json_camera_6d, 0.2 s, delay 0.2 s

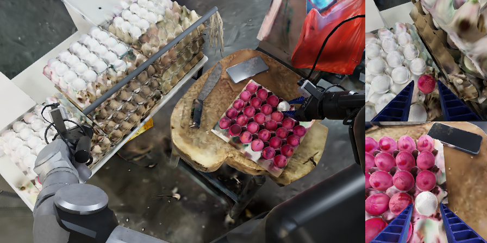R 390 -55 917, -53 -7 84, 60 -73 32, 51. L -369 21 861, -29 -34 90, 92 -37 16, 45. Camera 984, 0 -40 -91
{"right": {"position": [0.390, -0.055, 0.917], "rotation": [-0.597, -0.677, -0.432, 0.599, -0.733, 0.322], "gripper": 0.051}, "left": {"position": [-0.369, 0.021, 0.861], "rotation": [-0.274, -0.867, -0.417, 0.917, -0.366, 0.159], "gripper": 0.045}}

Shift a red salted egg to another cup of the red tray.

{"right": {"position": [0.390, -0.054, 0.916], "rotation": [-0.597, -0.676, -0.432, 0.599, -0.734, 0.321], "gripper": 0.046}, "left": {"position": [-0.369, 0.021, 0.861], "rotation": [-0.274, -0.867, -0.416, 0.917, -0.366, 0.159], "gripper": 0.046}}
